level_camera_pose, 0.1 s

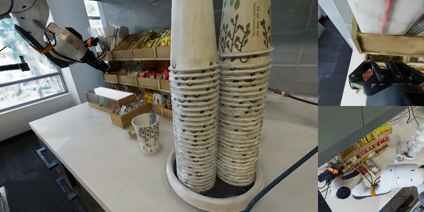R -337 130 964, 44 71 55, 78 0 -62, 40. Camera 331, -4 38 92, 99 11 0
R416533491544571555578500438040

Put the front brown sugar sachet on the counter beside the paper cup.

R415531490544569557578501438000
